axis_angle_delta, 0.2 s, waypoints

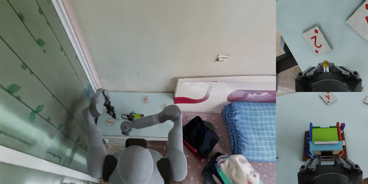R 435 53 93, 47 -14 -87, -27 -96 1, 31. L 500 247 46, -42 -35 -84, 90 -28 -33, 13. Camera -103 -24 1396, 56 3 -83, 3 -100 -2

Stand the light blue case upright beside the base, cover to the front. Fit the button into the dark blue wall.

right position: -0.1 0.1 -0.7; rotation: -0.11 -0.48 0.87 0.1; gripper: 1.6
left position: 0.0 0.0 0.0; rotation: 0.92 0.39 -0.05 0.1; gripper: 0.0
